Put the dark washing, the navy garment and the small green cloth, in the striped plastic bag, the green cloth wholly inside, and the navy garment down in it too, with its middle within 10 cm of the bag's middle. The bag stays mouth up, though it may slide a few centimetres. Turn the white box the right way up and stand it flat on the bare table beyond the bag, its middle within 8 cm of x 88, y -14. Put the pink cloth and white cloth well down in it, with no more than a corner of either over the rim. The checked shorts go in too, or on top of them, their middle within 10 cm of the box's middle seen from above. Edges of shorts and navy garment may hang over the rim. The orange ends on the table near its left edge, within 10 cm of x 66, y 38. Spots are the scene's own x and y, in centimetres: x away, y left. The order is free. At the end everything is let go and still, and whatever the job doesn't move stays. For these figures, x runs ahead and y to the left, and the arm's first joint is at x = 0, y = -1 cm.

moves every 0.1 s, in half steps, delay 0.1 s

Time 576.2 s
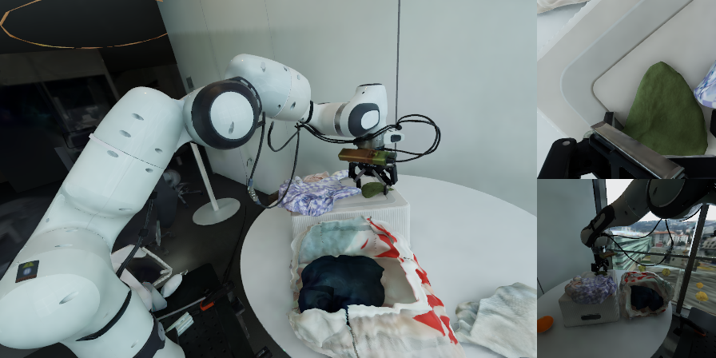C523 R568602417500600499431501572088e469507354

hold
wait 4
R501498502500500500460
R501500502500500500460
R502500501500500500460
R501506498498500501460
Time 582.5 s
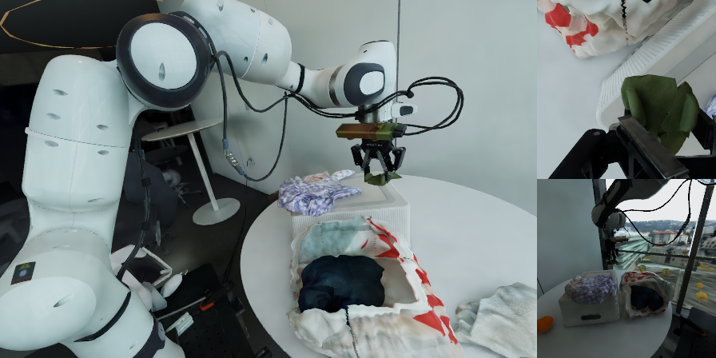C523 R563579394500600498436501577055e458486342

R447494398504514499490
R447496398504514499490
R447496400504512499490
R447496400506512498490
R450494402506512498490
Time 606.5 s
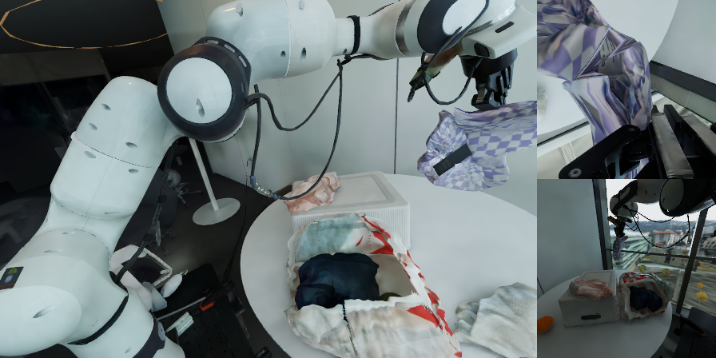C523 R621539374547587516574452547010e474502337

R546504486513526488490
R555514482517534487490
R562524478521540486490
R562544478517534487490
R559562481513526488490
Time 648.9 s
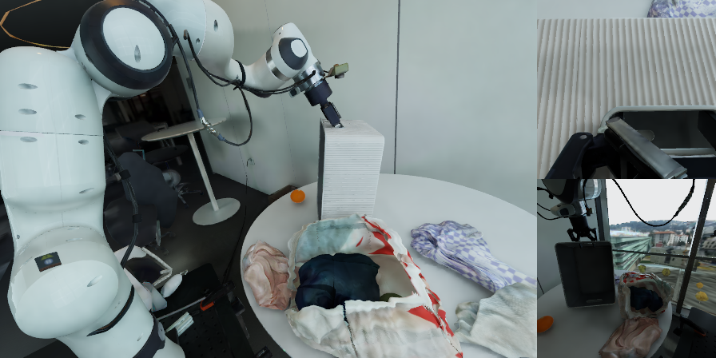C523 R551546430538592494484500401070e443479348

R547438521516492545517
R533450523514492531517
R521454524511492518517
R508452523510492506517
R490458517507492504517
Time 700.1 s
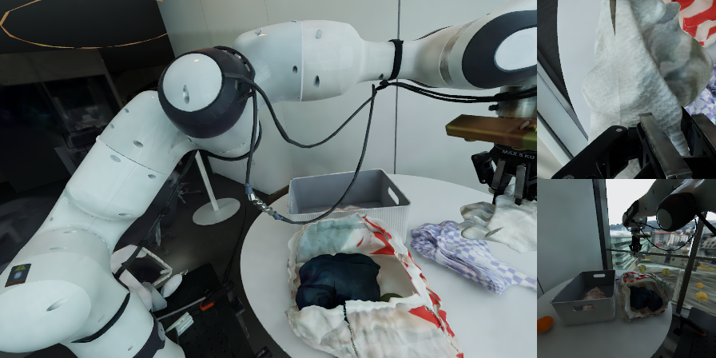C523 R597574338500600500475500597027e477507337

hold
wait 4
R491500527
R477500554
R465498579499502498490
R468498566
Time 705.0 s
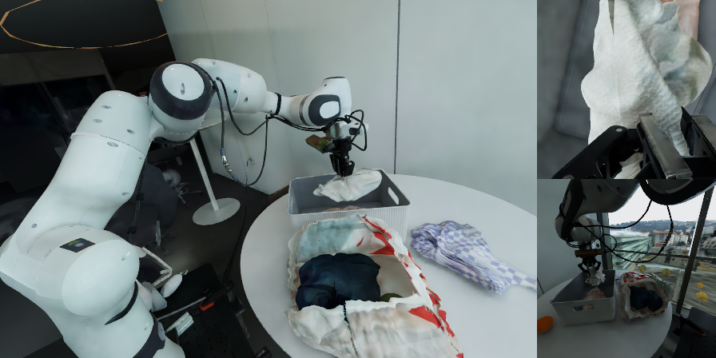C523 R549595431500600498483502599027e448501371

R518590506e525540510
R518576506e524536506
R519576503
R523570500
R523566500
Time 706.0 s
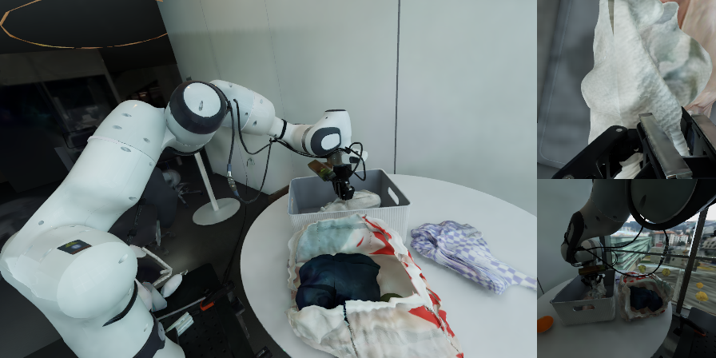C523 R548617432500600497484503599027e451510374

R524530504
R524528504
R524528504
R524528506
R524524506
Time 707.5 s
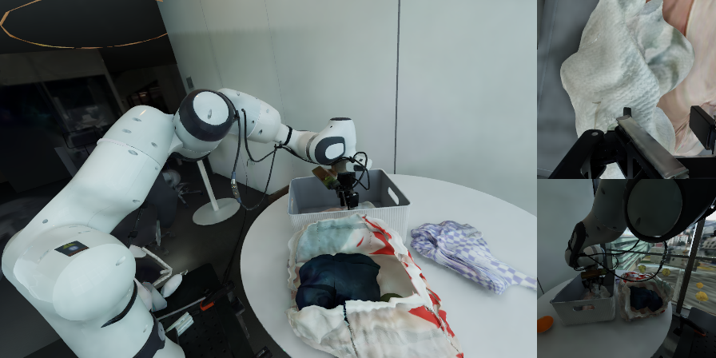C523 R551624432501600500485500599057e454514375

R496498501
R496496499
R495498497
R495498497
R495498497
R495498497
R495498497
R495498497
R495498497
R495498497
R495498497
R495498497
R495498497
R495498497
R497498497
R497498497
R497498497
R497496497
R498498499
R499498498
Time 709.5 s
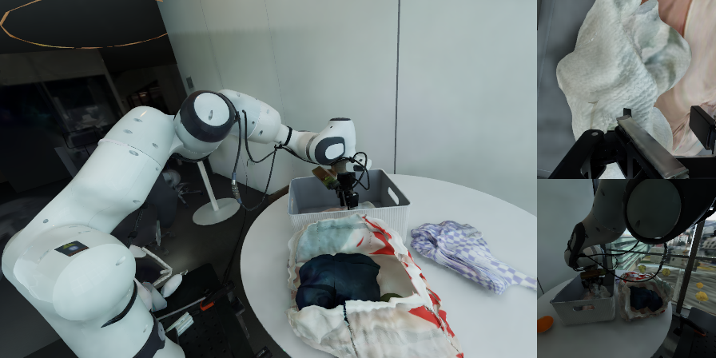C523 R551624432500600500485500599057e454515375

hold
hold
hold
R502456499
R502412499
R500370500
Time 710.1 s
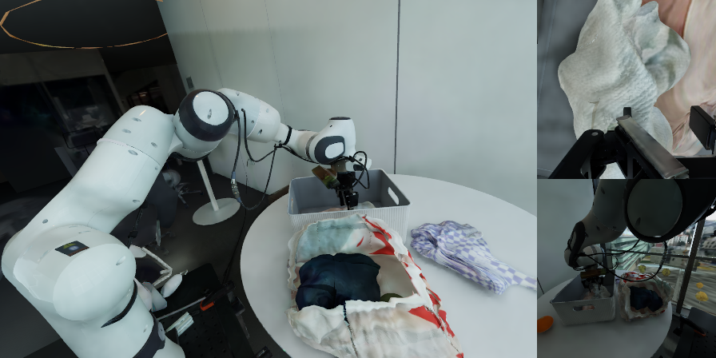C523 R551622432500600500485500599057e453513375

R500348500
R502350493
R507364486
R518392473498506499500
R530414463497514497500
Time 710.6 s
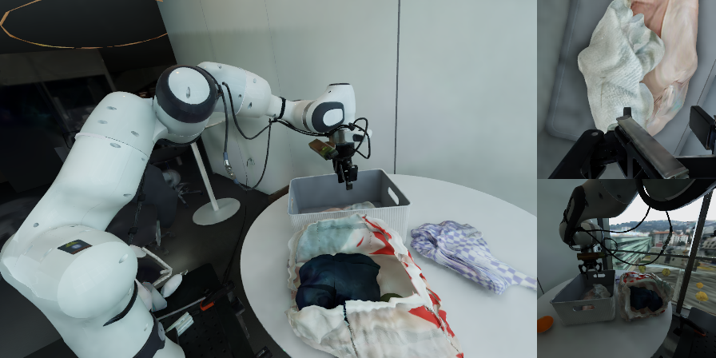C523 R551596432499600502484498599057e450502370

R545442449498526494500
R554462438500538494500
R560484429502544493508
R561498424504546493508
R551504443505538495506
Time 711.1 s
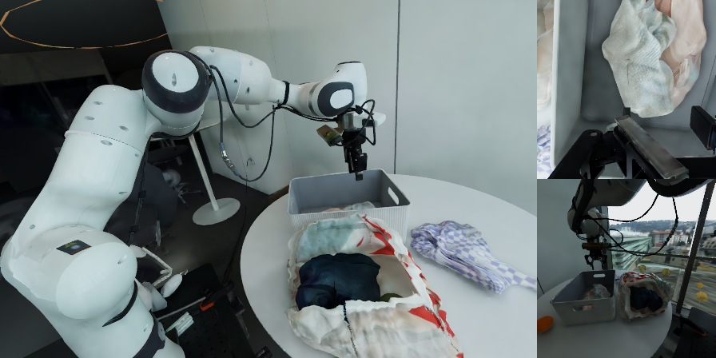C523 R558585420502600502502498600062e450497366

R552508447506536492500
R557508448508538492500
R553506457508534492500
R557506450510536491506
R562506445510538489506
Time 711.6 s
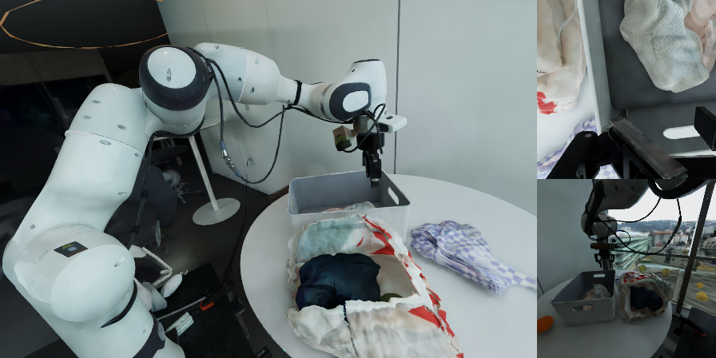C523 R566586408504600503525496597065e452496363

R556506452508534490505
R557508450508536490500
R563508447508538490500
R557508456508534490500e523506484
R563508448506536490507e527510483
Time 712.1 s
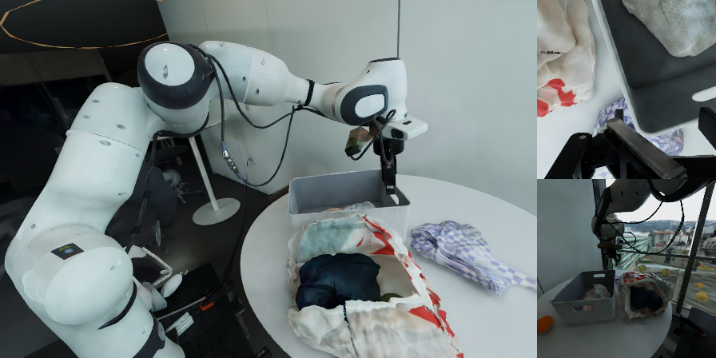C523 R575587394508599506547491588071e455496361

R568510445508538490507
R561510455506534490505
R566512452508536490500
R569514449508538490500
R565516456506534490500
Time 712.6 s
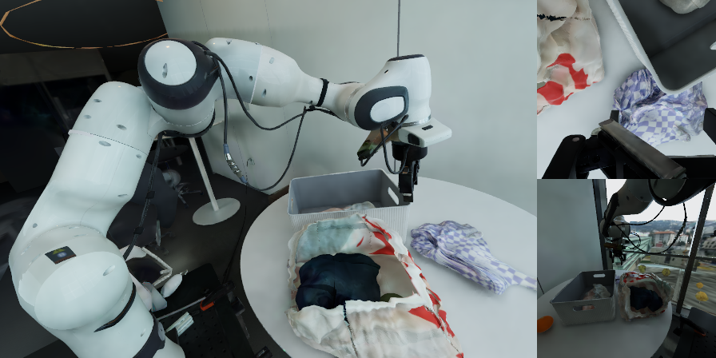C523 R582588383512599507563487577078e458496358

R569516449503534489507
R572514450503534489507
R571512455503532489505
R561510472502524491500
R559508479502520491500
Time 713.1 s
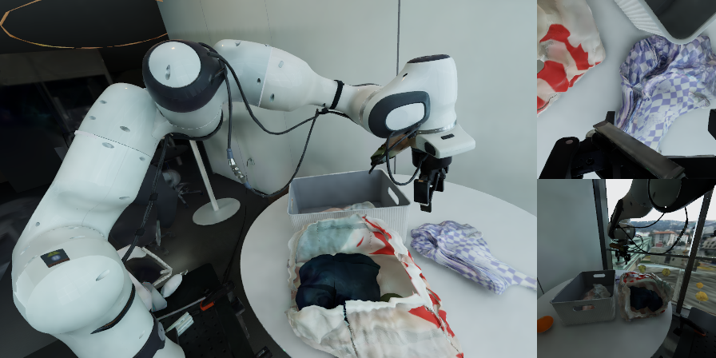C523 R589590372515599507577483562085e462498355

R558508485501518489500
R557508487501516489500
R555508488499514490500
R551508491500514492500
R549506491500512492500
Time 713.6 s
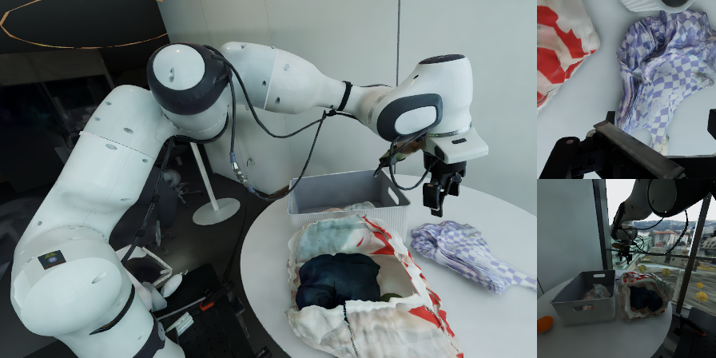C523 R593590367518598507582481553084e464500354

R548506494500510492500
R548506494500510492500
R548506494500510492500
R543506499498508492500
R540506502498504492500
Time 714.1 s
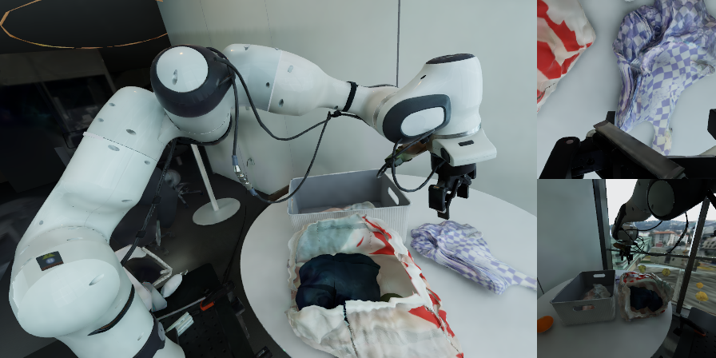C523 R595591364519598507585480548084e465501354

R537506507498502492500
R535506509498502492500
R535504509498502492500
R535504509498502492500
R531504508498502494500
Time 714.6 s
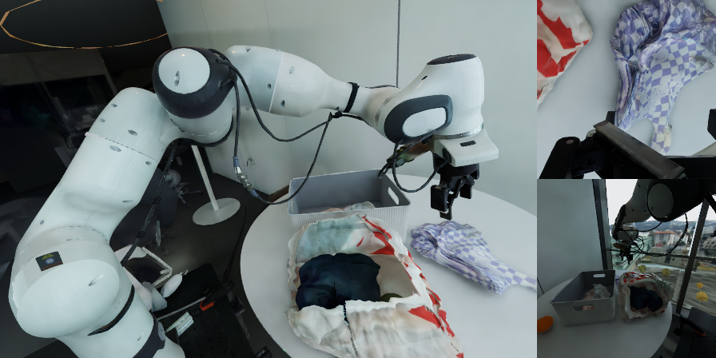C523 R597591364520598507586480547084e466502354

R522504507
R514500505
R507498502
R501494502
R498494501
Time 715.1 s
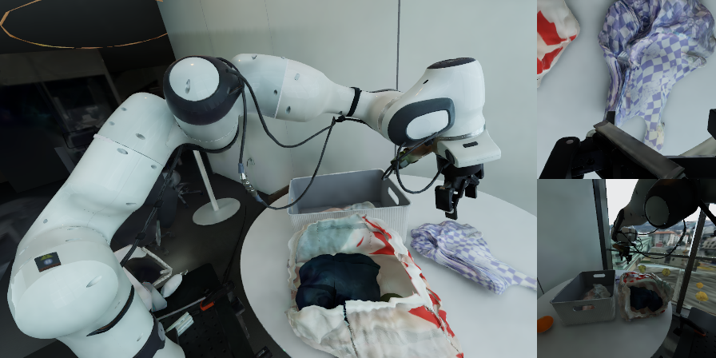C523 R601592365522597505586478547084e468505354

R496496499
R494498500
R492500500
R492500500
R492500500
R492500500
R492500500
R492500500
R492500500
R492500502
R492498502
R494498502
R495498503
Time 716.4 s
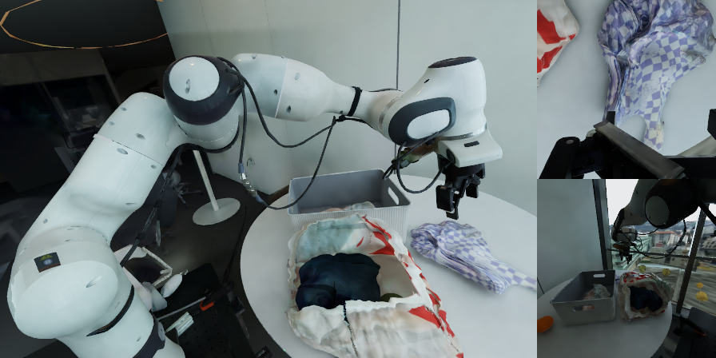C523 R600591364522597506586478546084e468505354

R497498503
hold
hold
hold
hold
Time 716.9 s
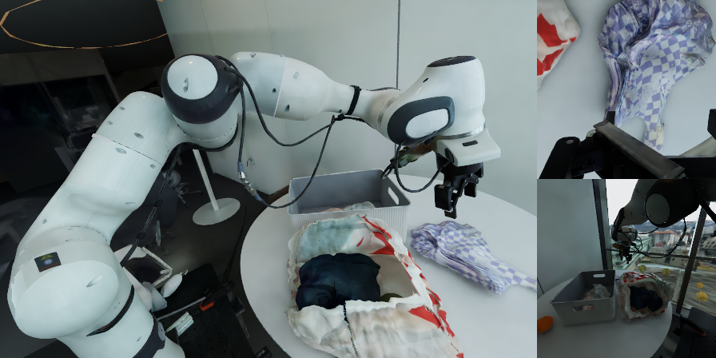C523 R600591365522597506586478546084e468505354

hold
R506530490497496505500
R510558481496494507500
R520584472494492510500
R524572473494494508500
R533580475494494508500
R539584482493492506500
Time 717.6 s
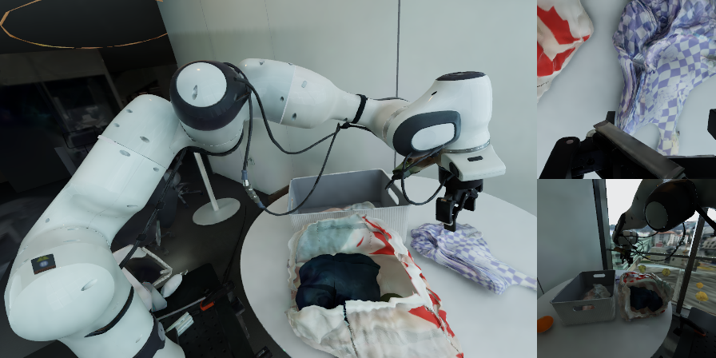C523 R598600362516599506586483548084e471508353

R540586486493492506500
R541598489493492504500
R540606494494494502500
R537590499
R538590503
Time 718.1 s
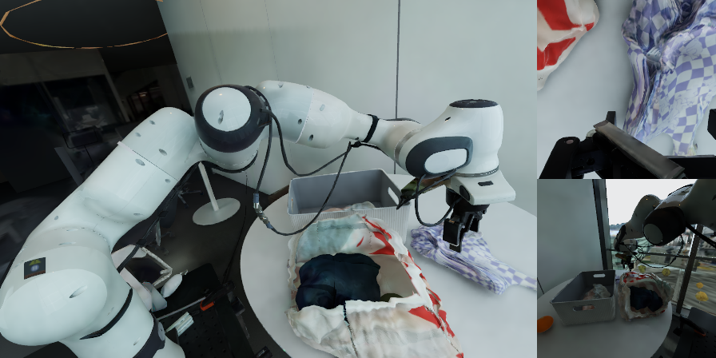C523 R600615359511599504585489551084e477518351

R538586505
R538582505
R538578503498498494500
R537568501498500494500
R535560501500500494500
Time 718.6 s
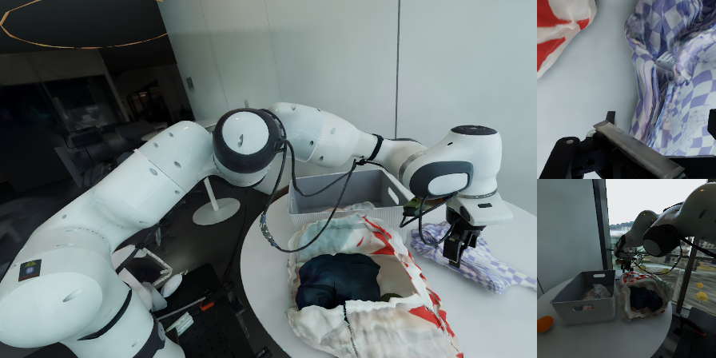C523 R602627360509600503585490552084e480527350

R533550502500500494500
R532542502500500494500
R530538503498500494500
R528536503498502494500
R526538504498502494500
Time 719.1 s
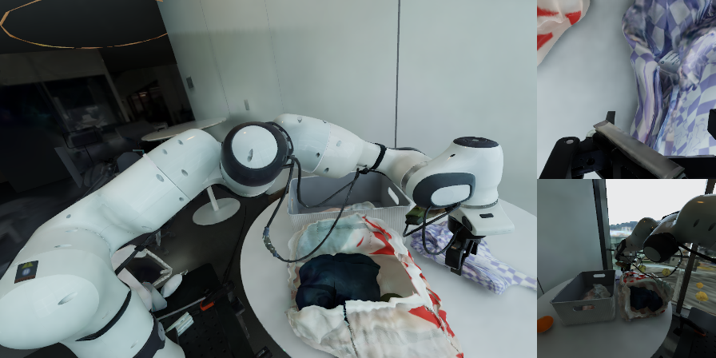C523 R603633360510599503584490553084e482533349

R525540502500502494500
R523538502500502494500
R523532500500502494460
R523526500498502494460
R521522501498502494460
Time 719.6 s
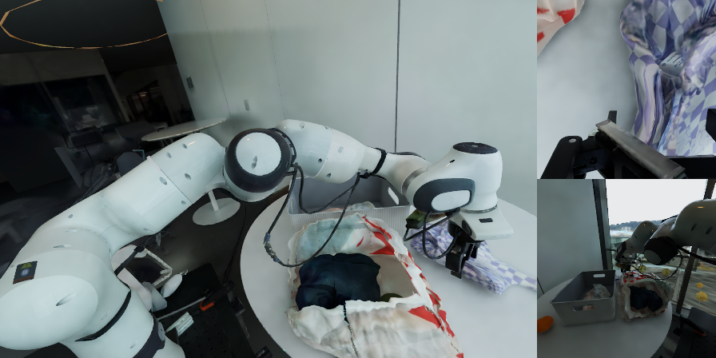C523 R604636360510599503584490553071e483536348

R521520501498502494460
R521520501498502494460
R518520499499502496460
R515514500499500496460
R506510500499500498469
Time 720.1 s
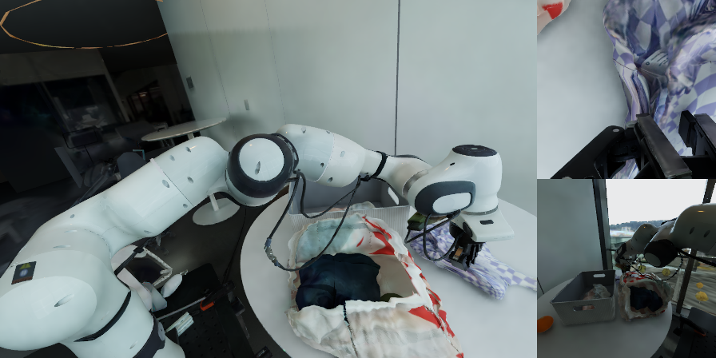C523 R606637360512599503585488552027e483538347

R500510500500500500476
R498510501500500500478
R496508501500500500479
R496506499500500500479
R496506499
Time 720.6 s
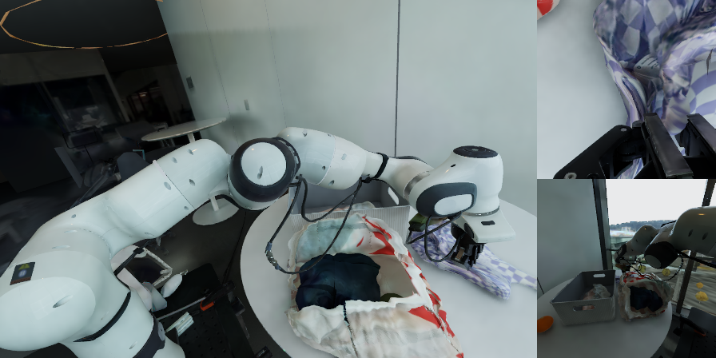C523 R607638360513599503585487552020e484539346

R496506499
R494506500
R494506500
R494506500
R494504500
R494504500
R494504500
R494504500
R494504500
R494504500
R494504500
R494474500
R494444500499498498490
R494410500501498496490
R492380500500498494490
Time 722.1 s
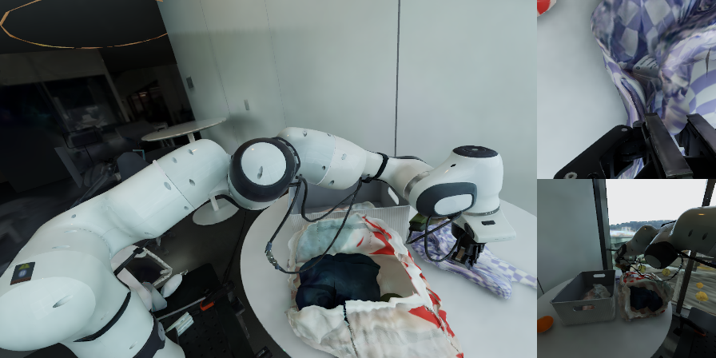C523 R608636360514599503585486552020e483538347

R485354500
R477340498501498498490
R470332495501498498490
R461330492
R456328489501496502490
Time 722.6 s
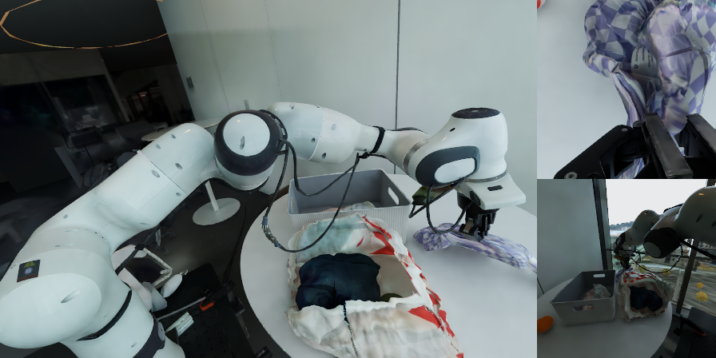C523 R612611361522597504584479550019e480525349

R454328489501496504490
R455330487501496502490
R455332487
R455334487501496502490
R458334488
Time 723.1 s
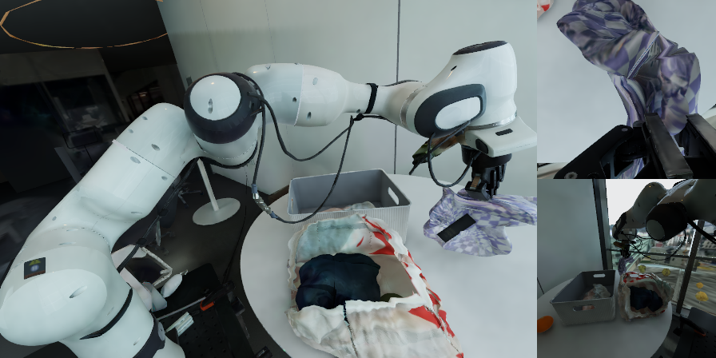C523 R612585361525597505583476551019e475512349

R460334490501498502490
R464334489500498500490e466426472
R468332490500500500490
R470330489502500499490
R473376491
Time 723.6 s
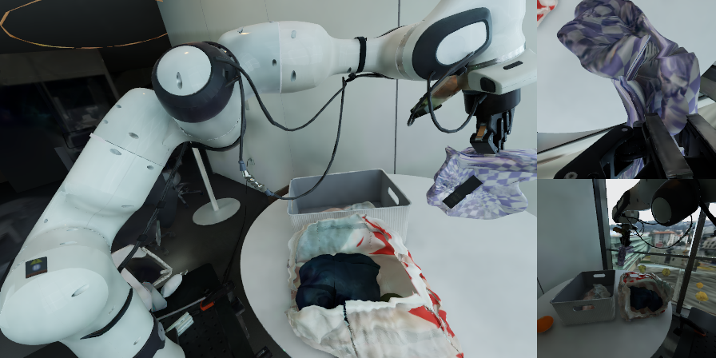C523 R610557361529596506581473552019e471502346

R476420488
R480462487
R480484489497502505490
R481488490497502505490
R481486490
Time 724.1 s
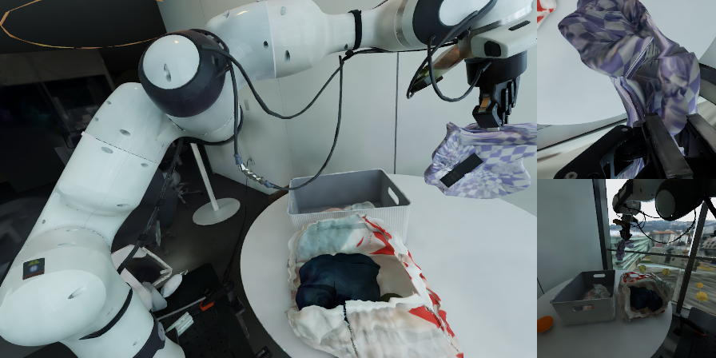C523 R609546361530595507581471552019e470499343

R481484492
R484484496
R489486499
R494494500
hold
